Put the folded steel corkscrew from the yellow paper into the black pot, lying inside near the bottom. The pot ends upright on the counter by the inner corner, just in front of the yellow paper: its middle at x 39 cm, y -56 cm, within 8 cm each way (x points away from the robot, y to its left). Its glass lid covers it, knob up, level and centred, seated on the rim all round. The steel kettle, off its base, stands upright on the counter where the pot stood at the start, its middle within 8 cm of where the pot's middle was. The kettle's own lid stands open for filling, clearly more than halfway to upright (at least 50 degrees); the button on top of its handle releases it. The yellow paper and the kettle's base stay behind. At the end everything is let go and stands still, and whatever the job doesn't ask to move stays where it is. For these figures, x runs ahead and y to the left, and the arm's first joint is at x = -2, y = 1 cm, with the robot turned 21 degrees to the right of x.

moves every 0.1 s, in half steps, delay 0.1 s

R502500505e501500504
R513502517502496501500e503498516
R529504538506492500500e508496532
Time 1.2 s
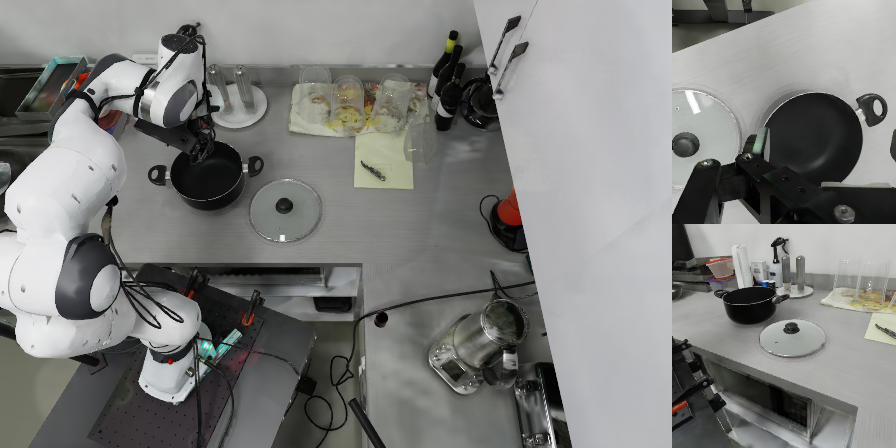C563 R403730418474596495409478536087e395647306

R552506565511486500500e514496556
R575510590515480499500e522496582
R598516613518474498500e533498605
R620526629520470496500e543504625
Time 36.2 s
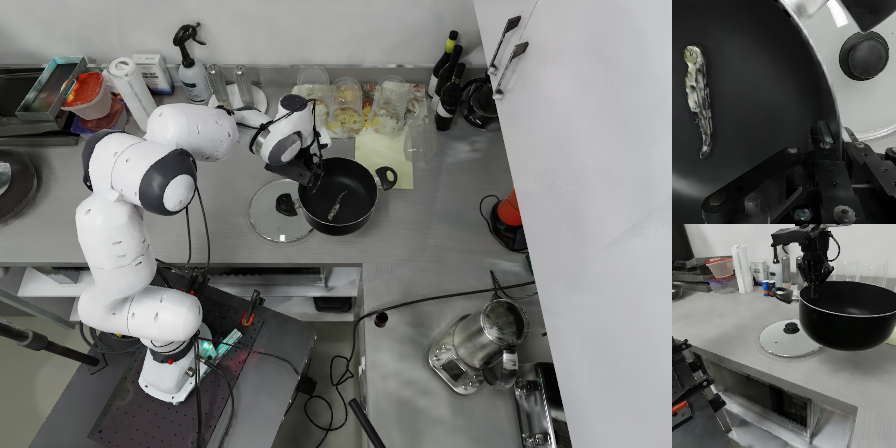C563 R477790435500600497409501541006e414662359

R573498492506492502494
R578498489506492502494
R582498489506490500494
R591498487506490500494
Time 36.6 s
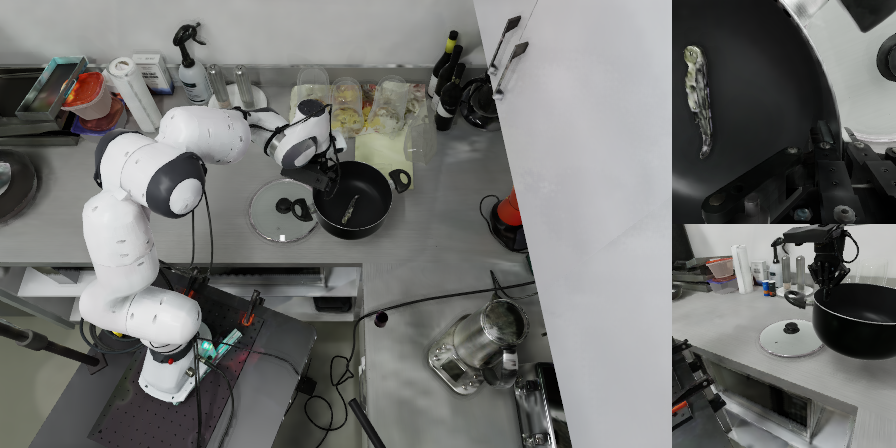C563 R488791431500600497408501538006e418663360

R574498494506492500494
R579504492506492500494
R581512492506490500494
R591518489506490500494
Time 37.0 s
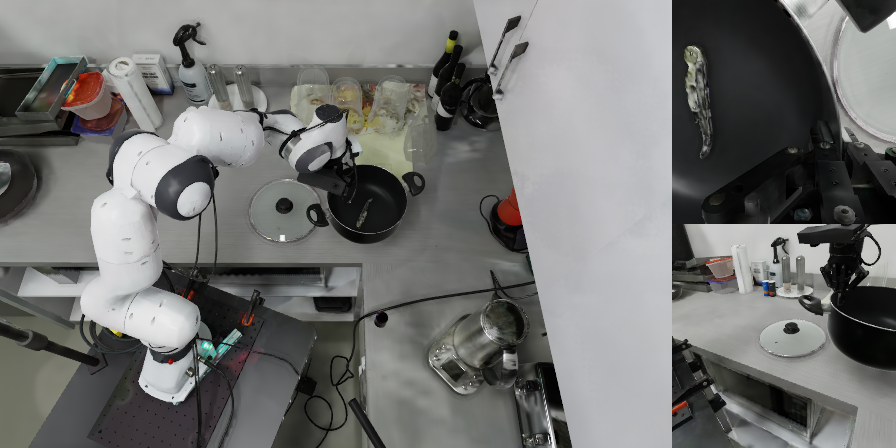C563 R499791427499600497406500535006e423666361

R573516496506492500494
R561538500506492500494
R549558506506492500494
R540574512507494498494
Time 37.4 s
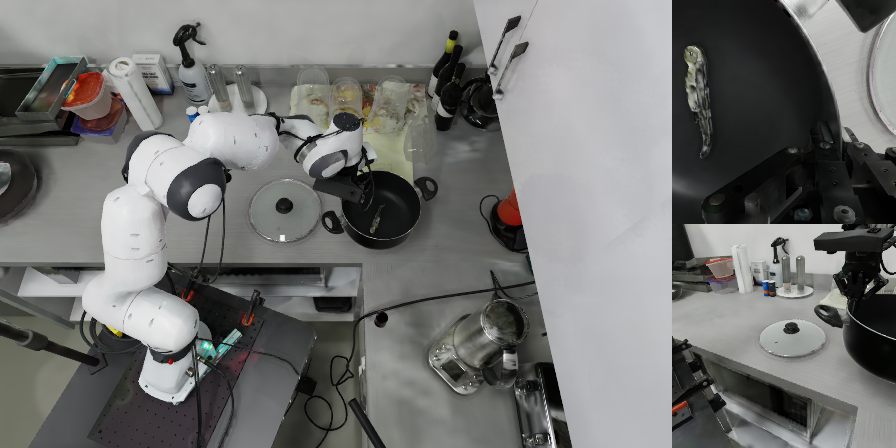C563 R507795423499600496406500533006e427669363

R537564515509494499494
R531560519510496497494
R527550520510496495494
R524542521510498495494
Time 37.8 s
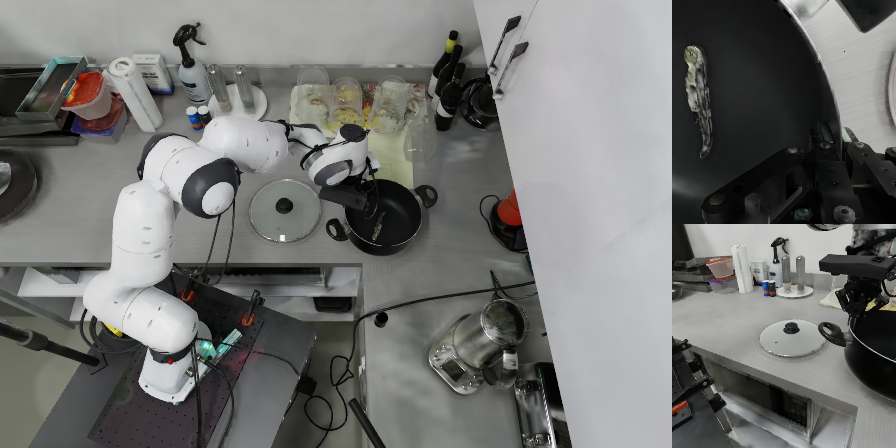C563 R509806422497600495405499532006e431675367

R522536521510498495494
R521530520510498495494
R521526518512498496494
R522522516512498496494
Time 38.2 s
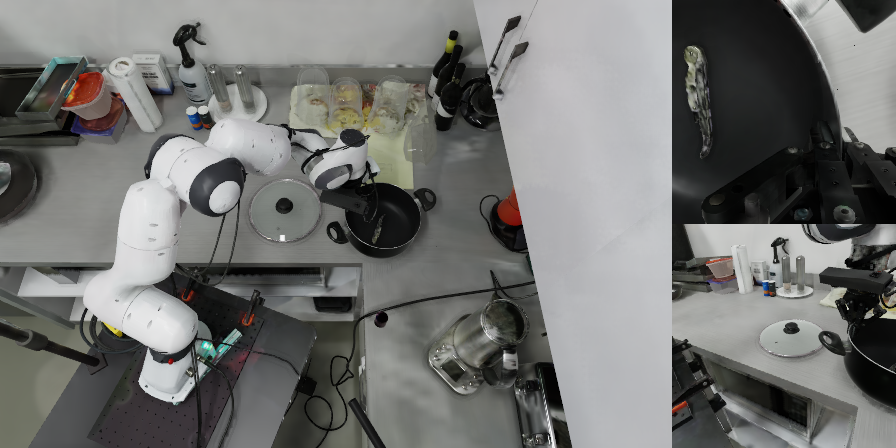C563 R509811423497600495405499532006e432678369

R521518514512498496494
R519518513510498495494
R517522512510498497494
R515522512510498497494
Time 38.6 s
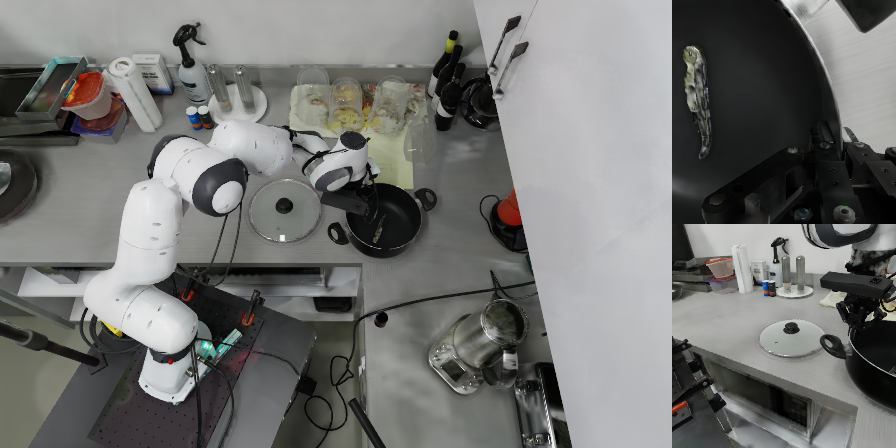C563 R510813423498600496405500532006e433679370

R513520511510498497494
R514518509510498497495
R514514509510498497495
R512514508510498497495
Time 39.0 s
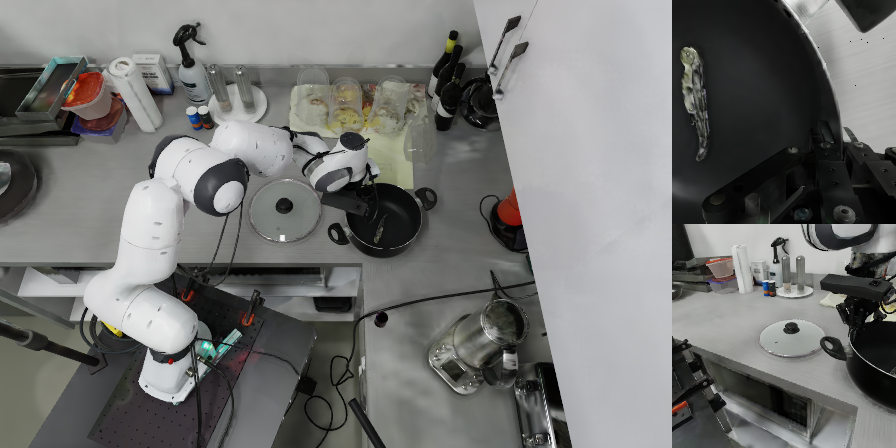C563 R510814424499600496405500532005e433680370

R512512508510498497495
R511510506507498498495
R506506502
hold
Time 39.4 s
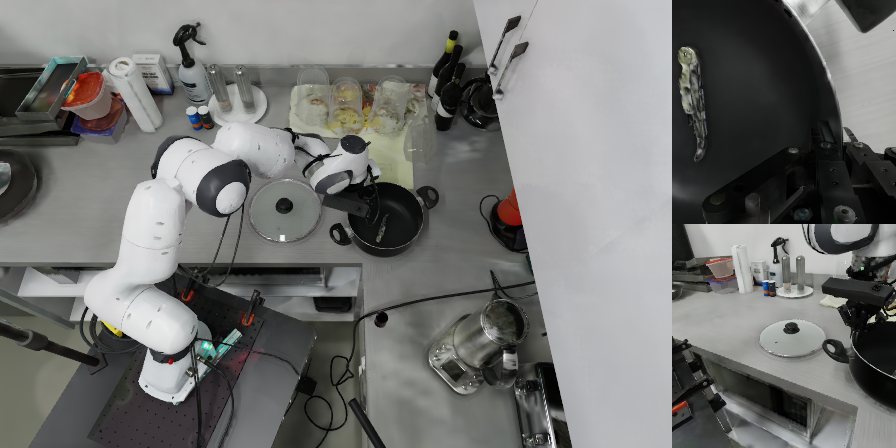C563 R512815424500600499405500531005e434681370

hold
R497504501
R496504501
R496504501
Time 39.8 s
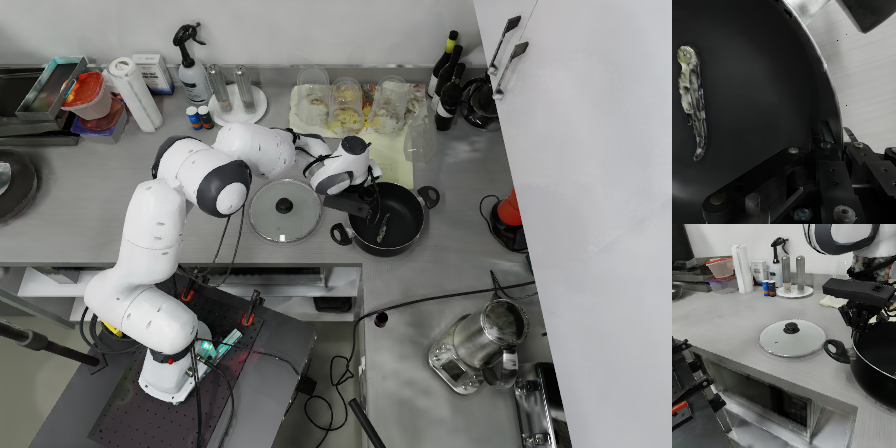C563 R512815425500600500405500531005e434681370

R496504499
R496504499
R496504499
R496502499
R496502499
R496502499500500500540
R496502499500500500540
R496502499500500500540
R498502495497502501532
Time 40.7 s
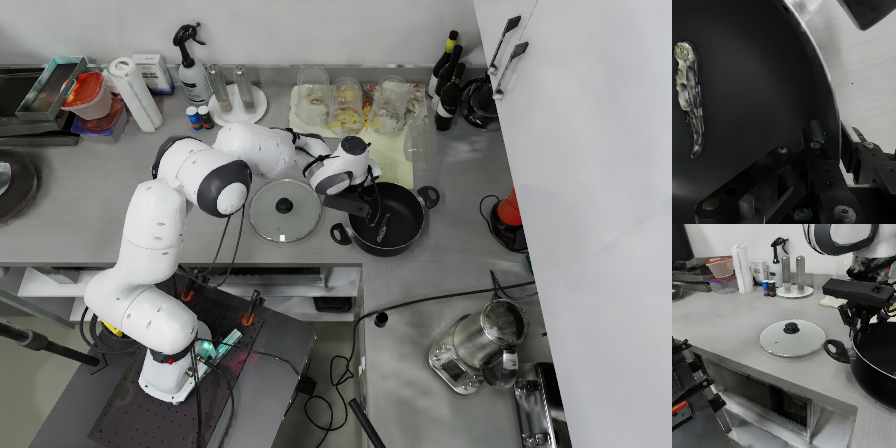C563 R512815426500600501405500530025e434681370

R500502494498502499522
R500502494498502499513
R500500494
R502500494
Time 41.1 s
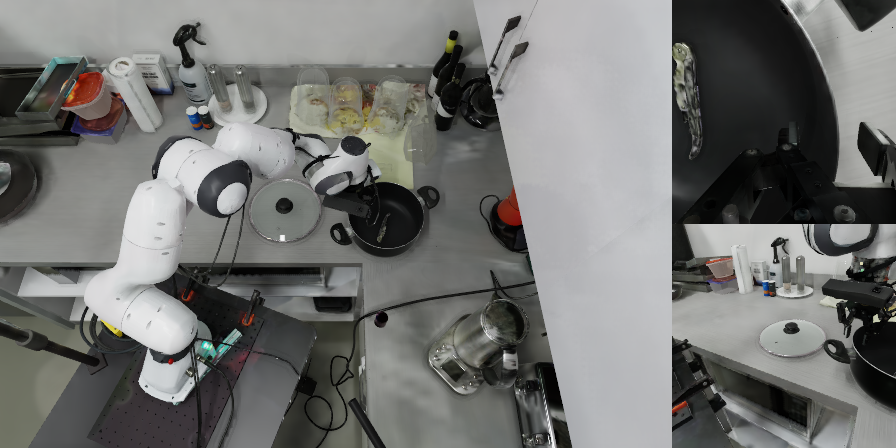C563 R512815425500600500405499530048e434681370

R501498496
R501498496
hold
hold
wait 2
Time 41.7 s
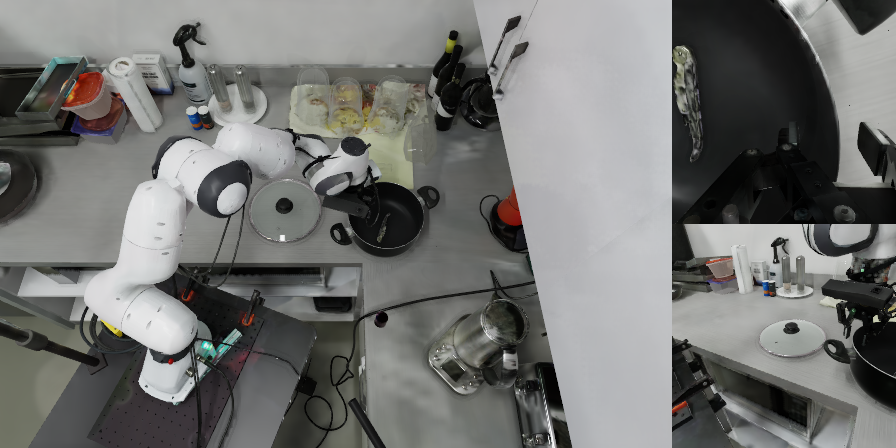C563 R512816425500600500405499531048e434681370

R500456500
R500414500
R487376502500498500522
R468354501499498504522
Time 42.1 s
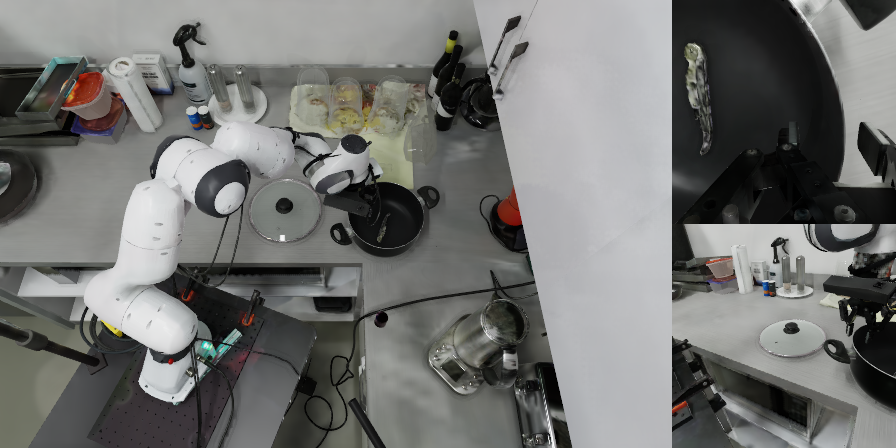C563 R514809426502600501405501531051e432678368

R432386500498498506519
R405428499498500506509
R394468495
R387494495495498502500
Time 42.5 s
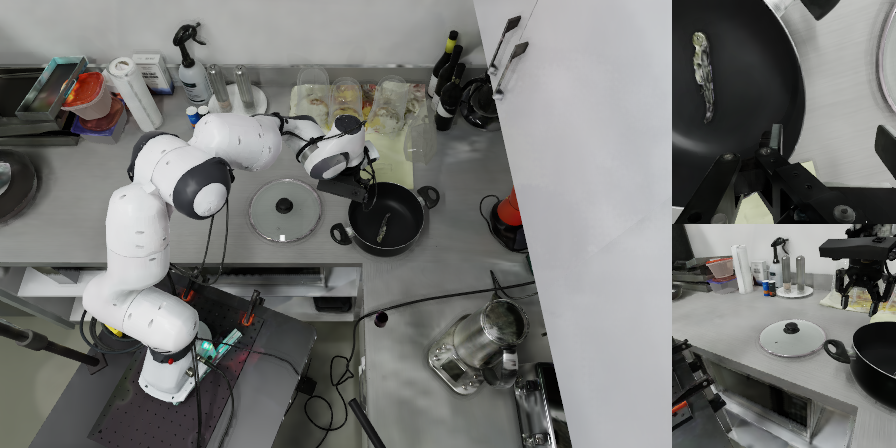C563 R505795428500600502405500532070e426669364

R391502496
R399500499
R401498499
R403494500
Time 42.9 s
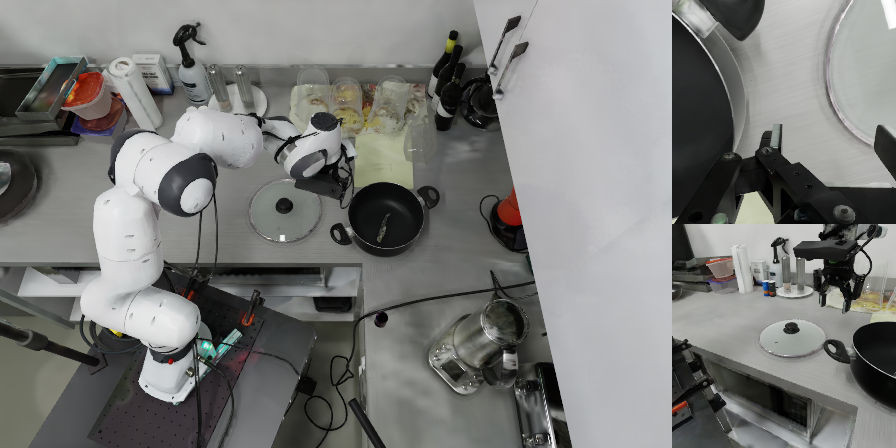C563 R489798429500600500405500531069e420665362

R405492499
R404492501
R404492501
R410492503
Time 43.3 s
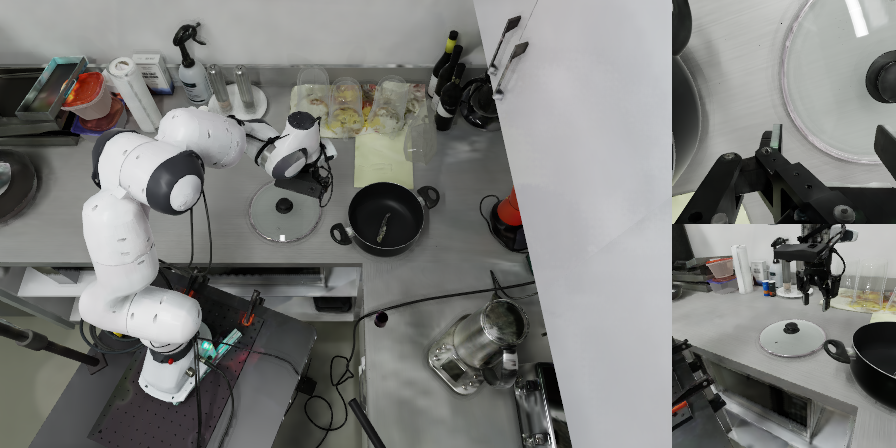C563 R476799431500600499405500531069e415663360

R432490500
R443490499
R451490500
R455490501
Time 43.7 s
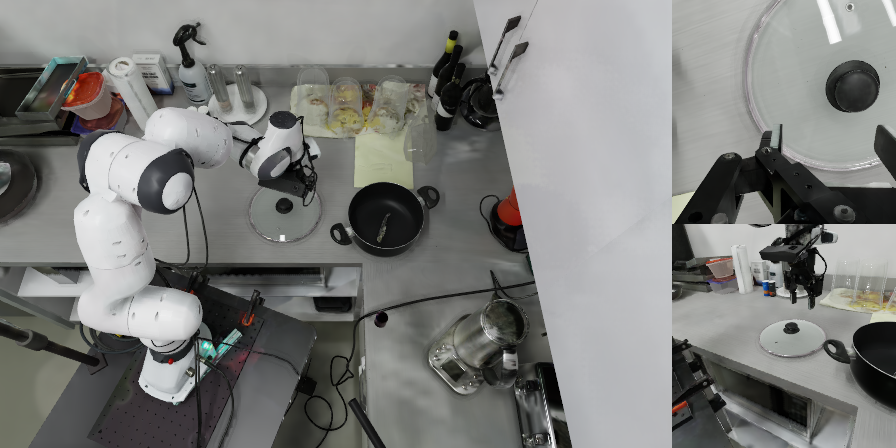C563 R466799431500600499405500531069e411661359

R457490502
R461490501
R468490501
R472490501
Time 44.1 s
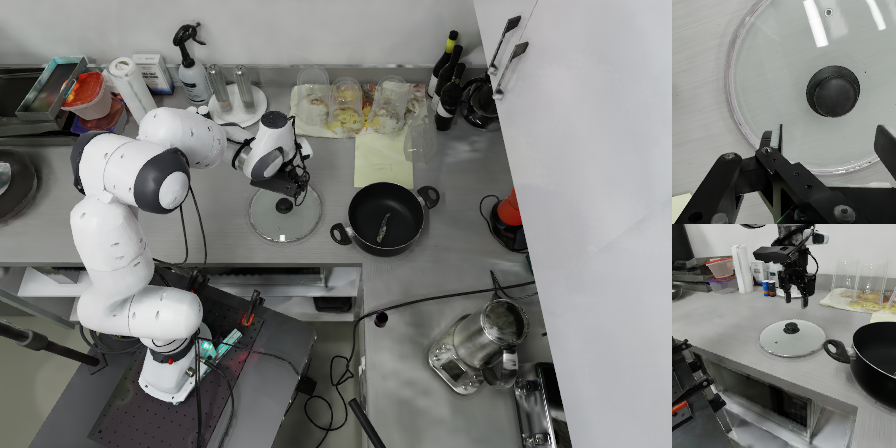C563 R461800432500600499405500531069e410660358

R474490502
R474490502
R476490502
R480488502
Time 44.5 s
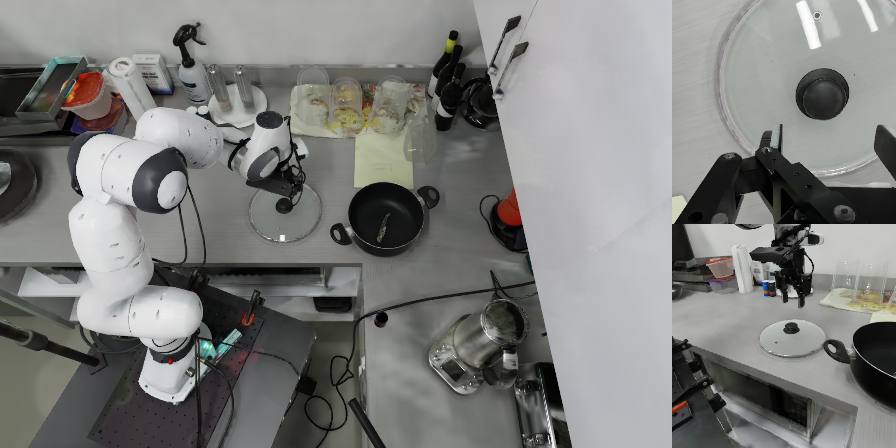C563 R458800432500600499405500531069e409660358

R487488500
R492488499
R492488499
R492488499
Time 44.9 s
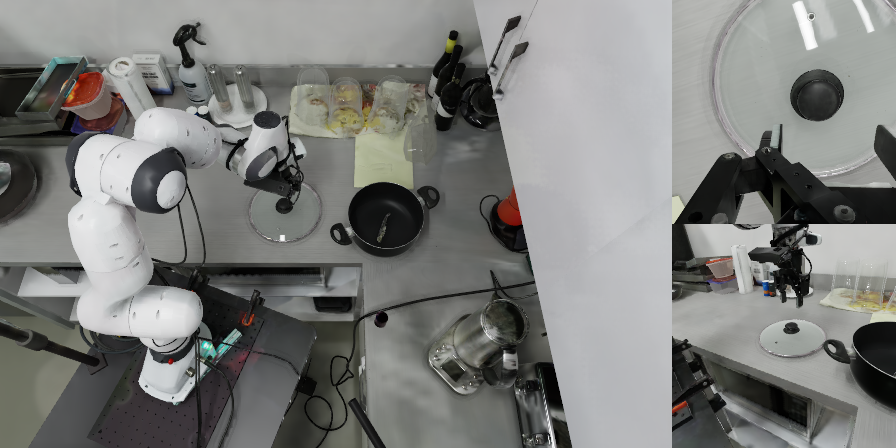C563 R458800432500600499405500531069e409659357

R494488500
R496492501
R498496499
hold
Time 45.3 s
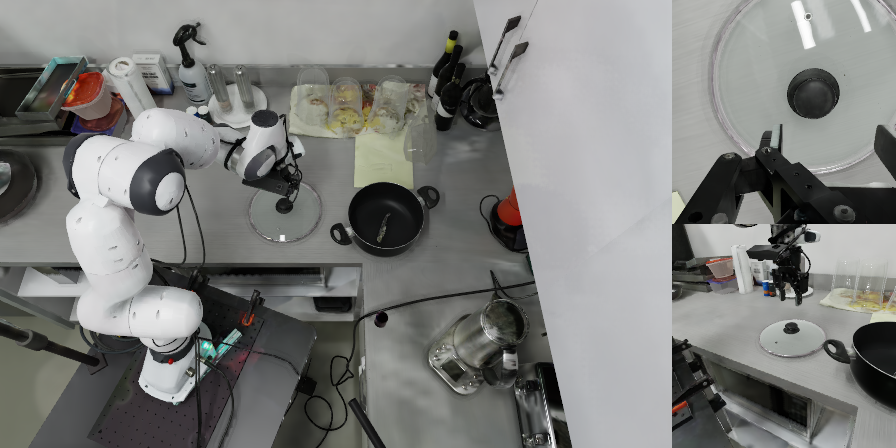C563 R457798432500600500405500531069e409659356

hold
hold
hold
hold
hold
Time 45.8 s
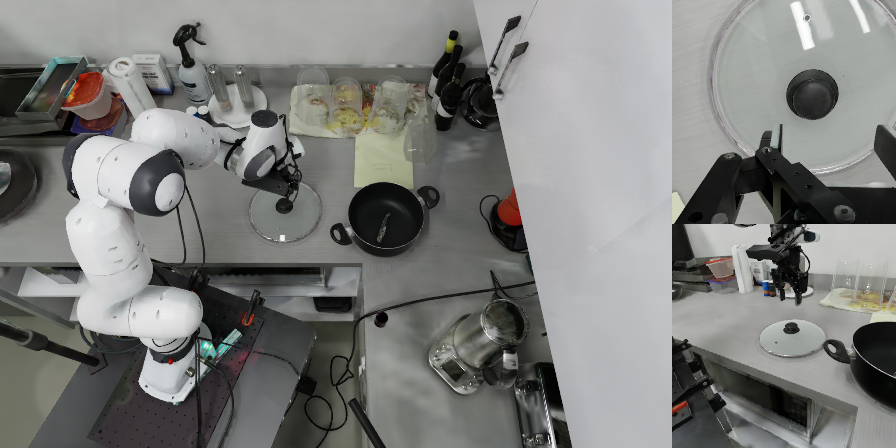C563 R457798432500600500405500531069e409658356

hold
hold
R502532501
R503562499
R504576499
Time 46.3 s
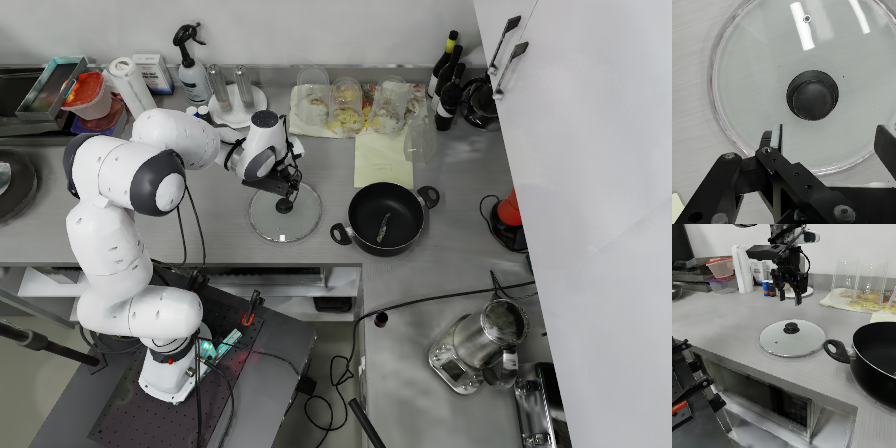C563 R456799432500600500405500531069e409659356

R504586501
R504582506
R506572508
R507560511
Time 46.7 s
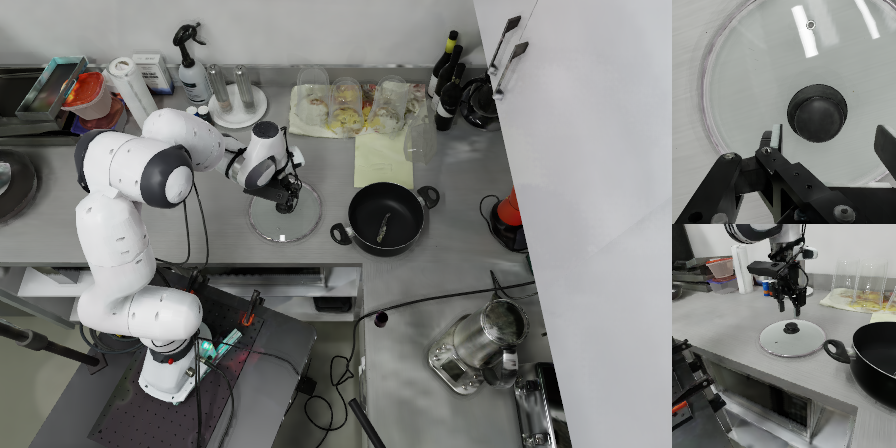C563 R456809430501600499405501531069e410663362

R508544513
R509536516
R509530516
R509530516
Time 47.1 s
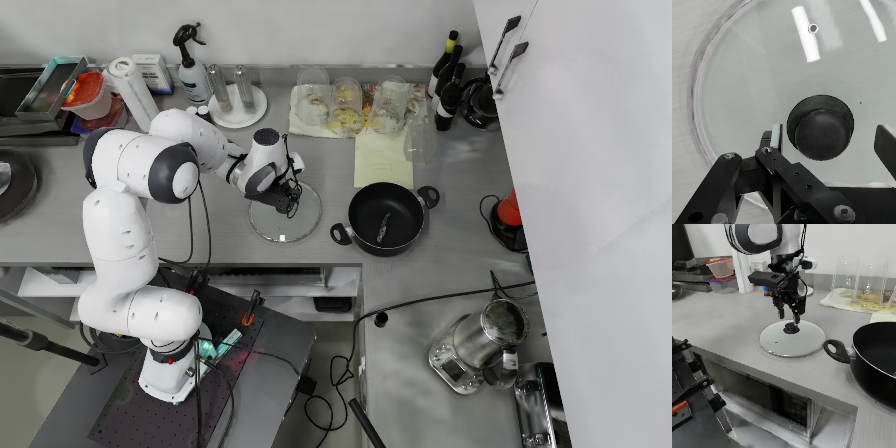C563 R456816430501600499405501531069e411666366

R509532516
R510532514
R510534514
R510528514
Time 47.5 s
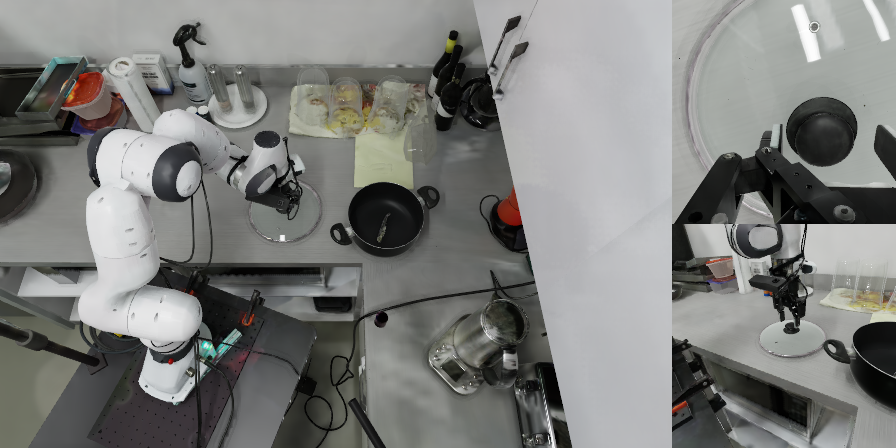C563 R456818430500600499405501531069e412667367

R508522513
R508516513
R508512513
R508510513
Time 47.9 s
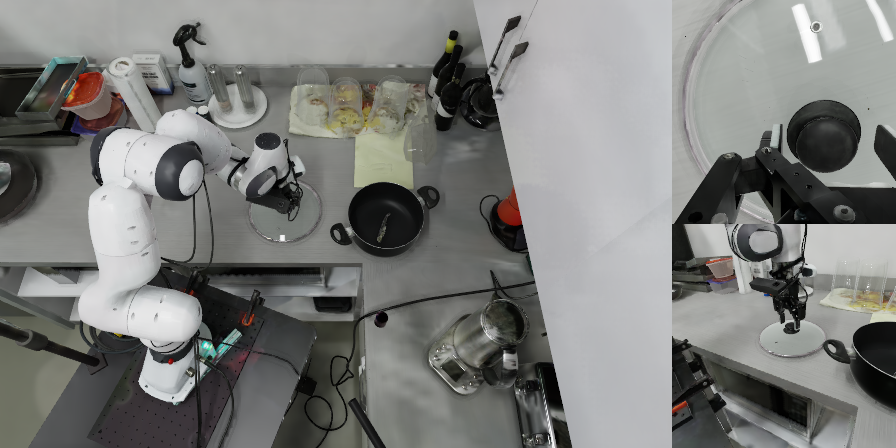C563 R456820430501600499405501531069e412669369

R508512513
R507512511
R506510508
R503506503
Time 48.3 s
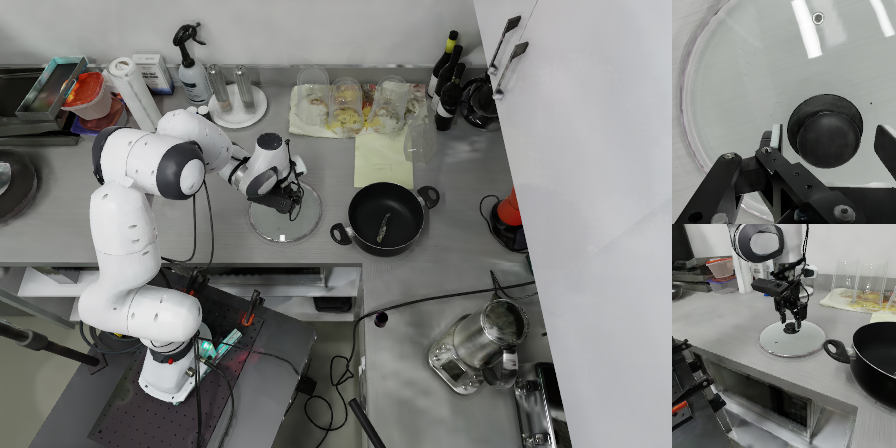C563 R457820431500600500405500531069e413669369

hold
hold
R500496500
R500496500
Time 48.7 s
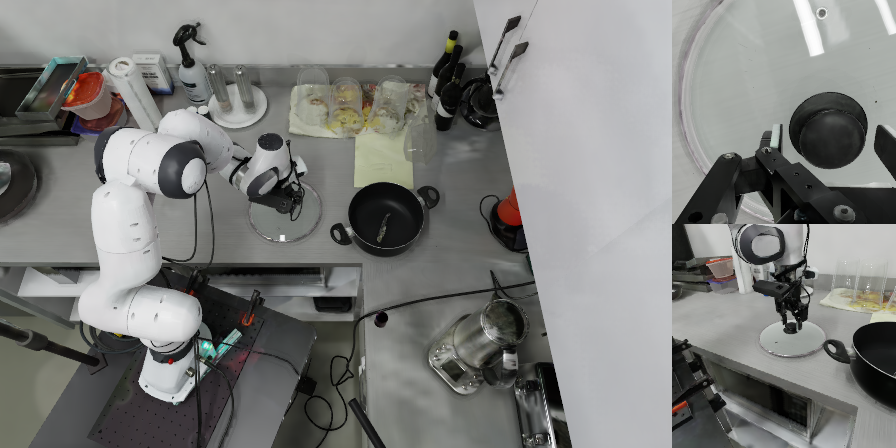C563 R457821432500600500405500531069e413670370

R498496499
R499496497
R499496497
R499496497
R499496497
R499496497
R499496497500500500460
R499496497500500500460
R499496497500500500460
R499496497500500500460
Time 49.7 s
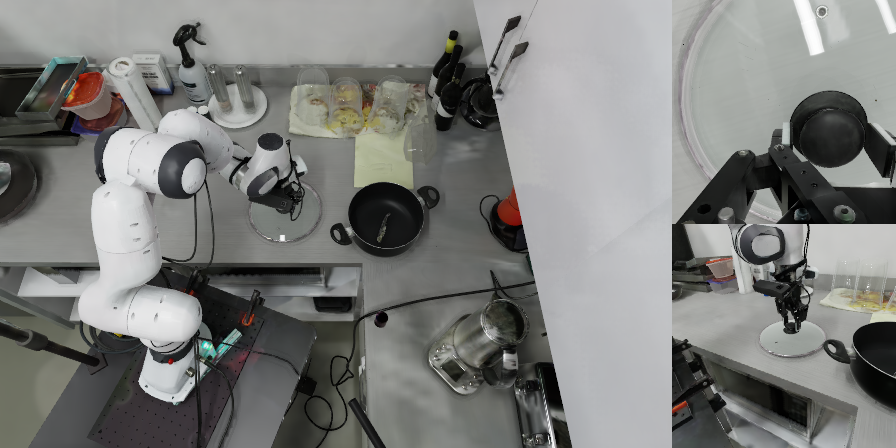C563 R457821432500600500405500531046e413670370

R499498497500500500460
R499498497499500502460
R499498497499500502460
R499498497
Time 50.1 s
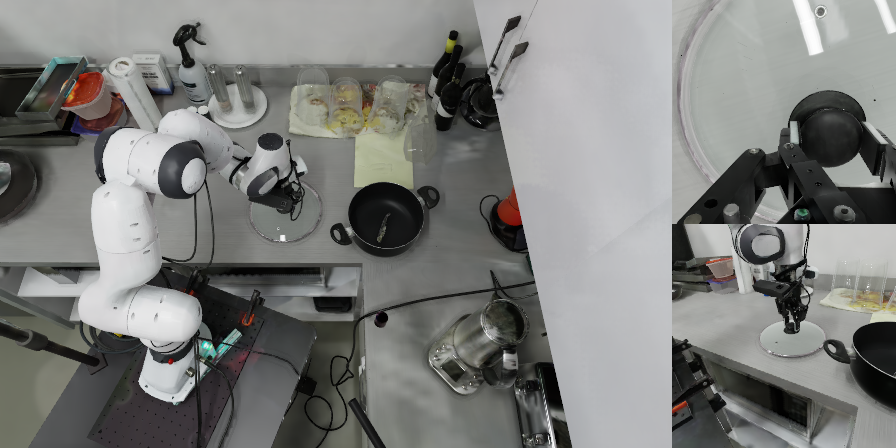C563 R457821432500600500405500531046e412669369

R499498497
R499498497
hold
R499450497
R499404497
R500358500
R497328501
R508322494
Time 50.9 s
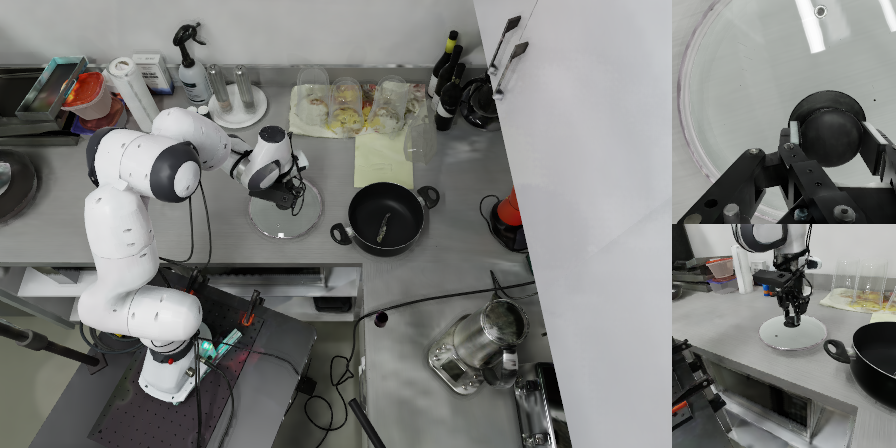C563 R458808433498600499404499530046e411664363

R519328488
R548374479
R570418476499504496490
R587456475496504494490
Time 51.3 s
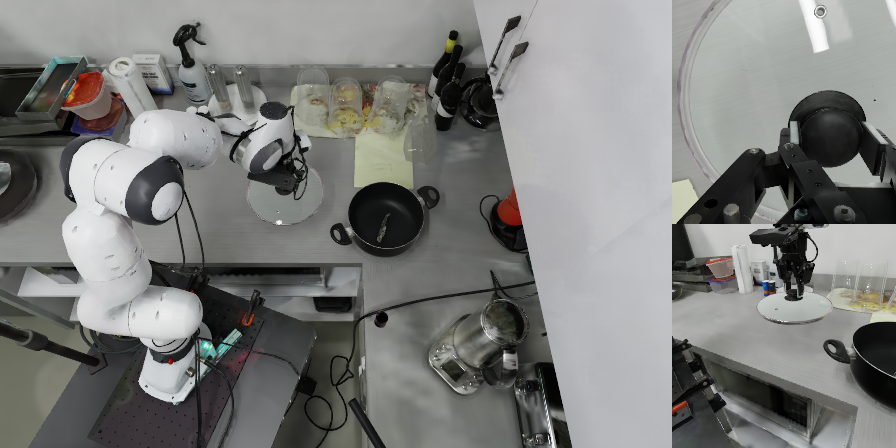C563 R462789431497600500405497530046e410656351

R573480485496502494490
R581490492496500494490
R590494497496498494490
R604496500494498494490
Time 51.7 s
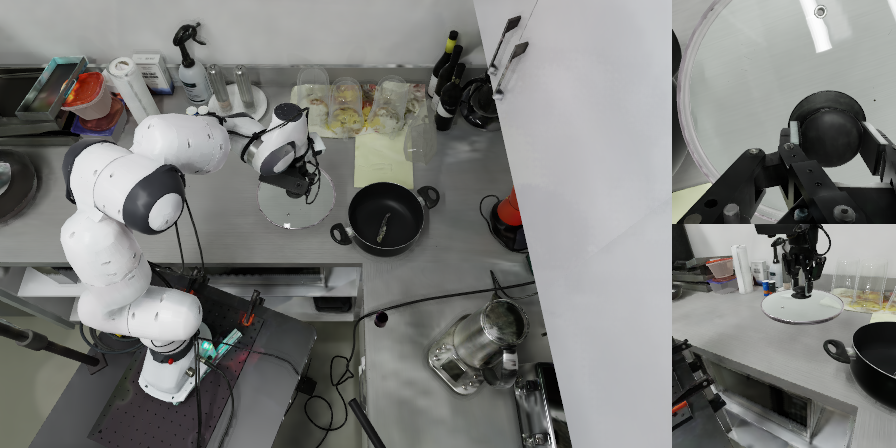C563 R472785425497600500405497532046e412655348

R591500506496498494490
R595502508496498494490
R597502508
R606502507497500497490
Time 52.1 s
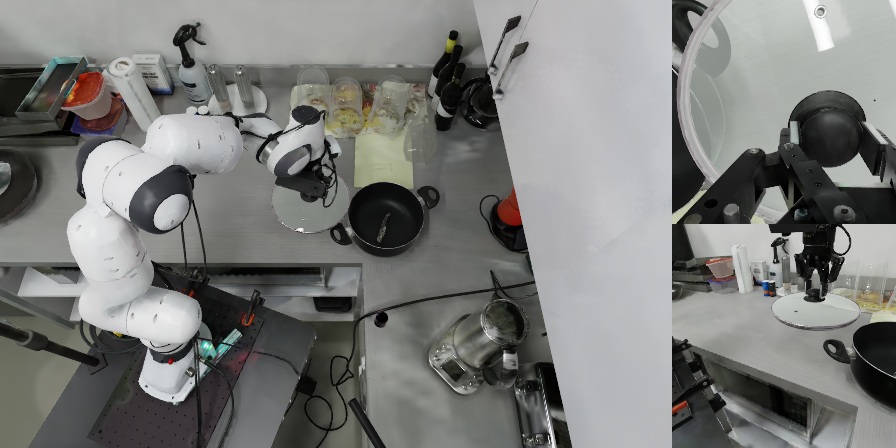C563 R482785422497600498405498531046e415657350

R590502510
R595502508497500497490
R597502508494500498490
R606502507
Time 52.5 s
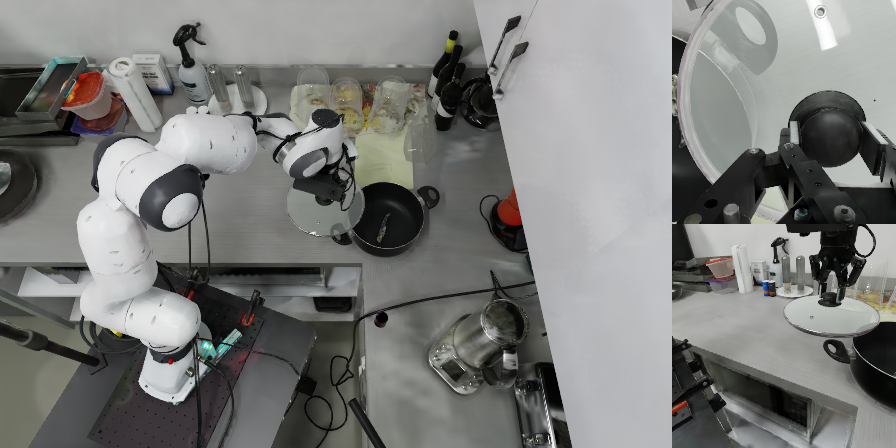C563 R495786419497600497405498531046e420660354

R592502511
R597504508
R599506507
R608506506495498496490
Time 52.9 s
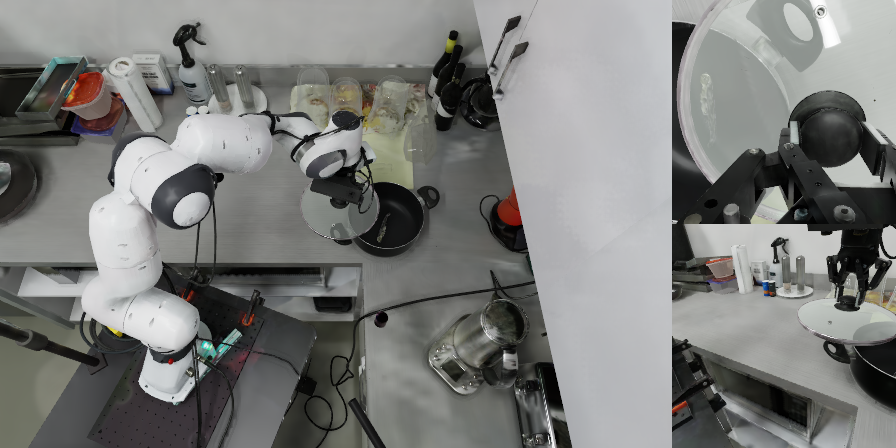C563 R506786417497600496405498531046e425664357

R590504508
R595506508
R597506508
R604508507496500499490
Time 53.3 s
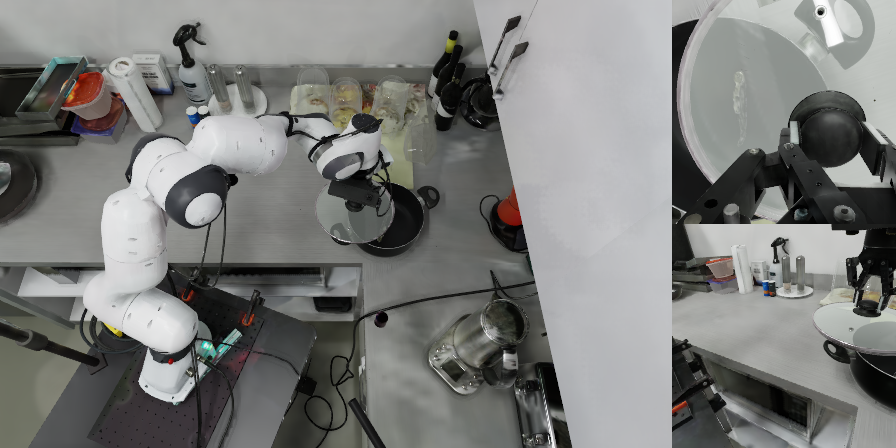C563 R516786415497600495405498531046e429667359

R590508508
R585512511
R573518515
R564518516
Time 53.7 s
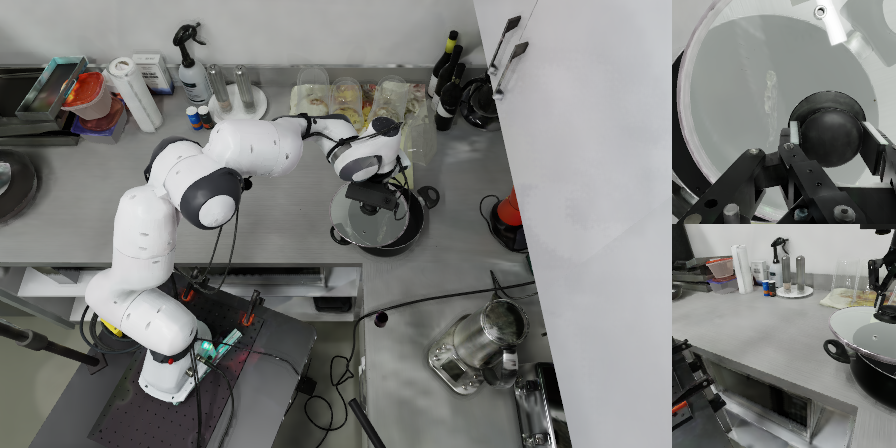C563 R527787412496600495405498532046e435672361

R557518518
R550516520
R544514520
R540512520
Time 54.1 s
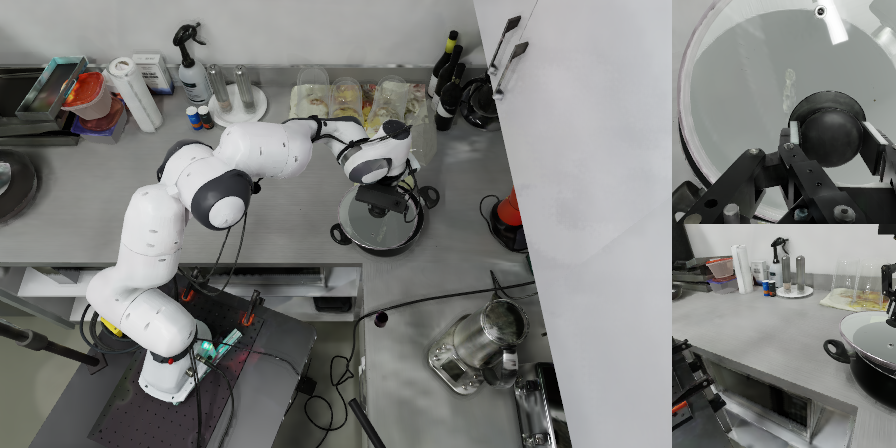C563 R534789411496600494405499531046e439677363

R536510519
R536510519
R536510517
R529510519
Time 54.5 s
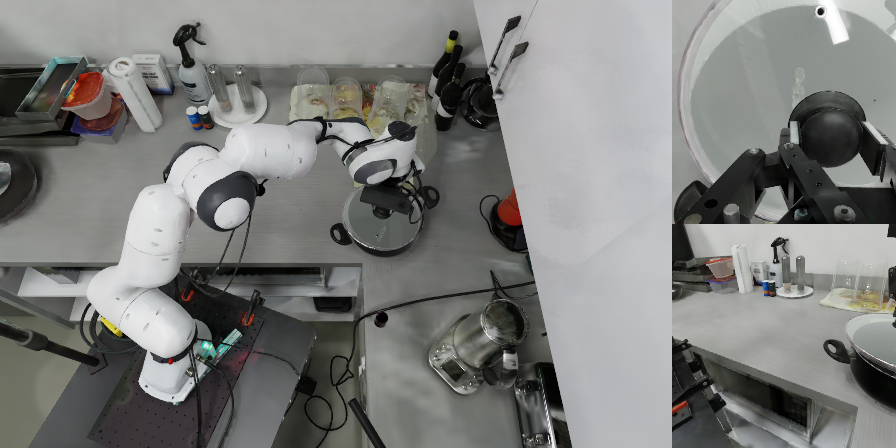C563 R537789411497600494405499531046e440679363

R525508519
R520508522
R516506520
R516506520
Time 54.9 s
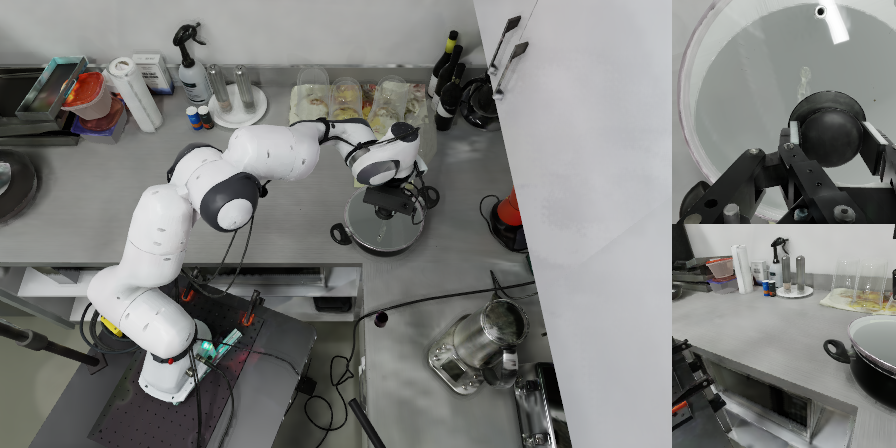C563 R538790410497600494405499531046e442680363

R514504520
R515504518
R511504512
R506502506
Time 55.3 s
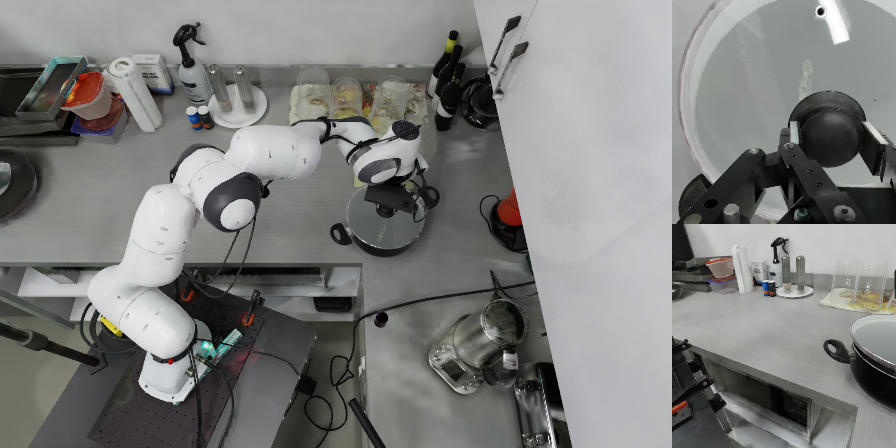C563 R539790412497600494405499530046e442681364

hold
hold
hold
R498498499
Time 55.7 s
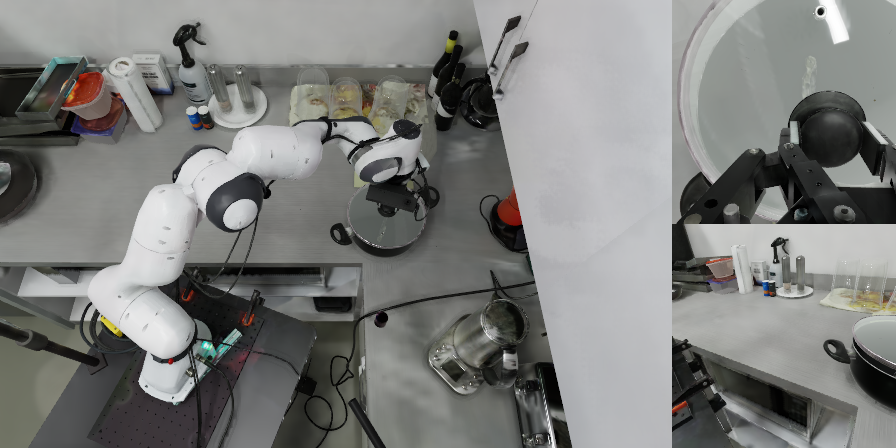C563 R540791413497600494405499531046e443683365

R497498497
hold
hold
hold
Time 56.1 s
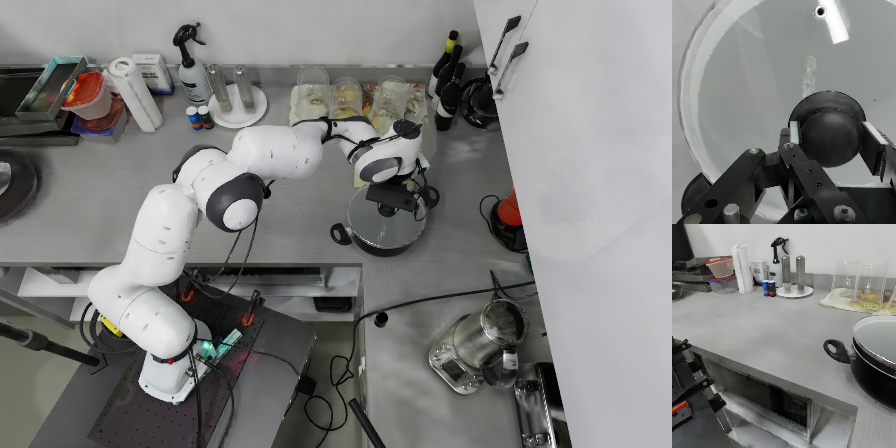C563 R540791413497600494405499531046e443683365

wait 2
R500504506
R504510514
R506516519
R509522522
R513524524
R515526522
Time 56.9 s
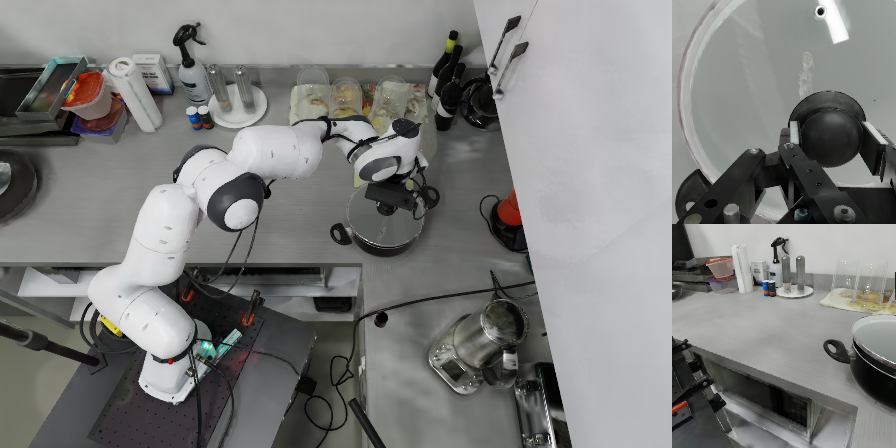C563 R540792415497600494405499531046e443684365

R515522518
R512522513
R512524508
R509524505
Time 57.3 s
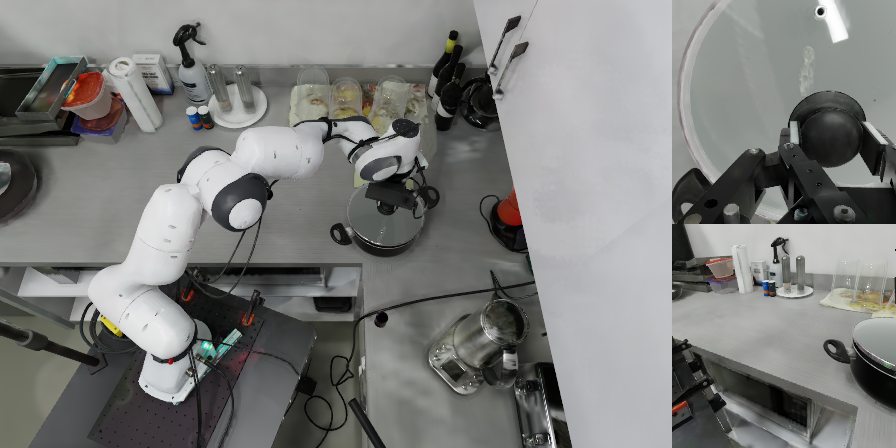C563 R540795416497600493405499531046e444686366

R509520505
R509518505
R508516507
R510516508
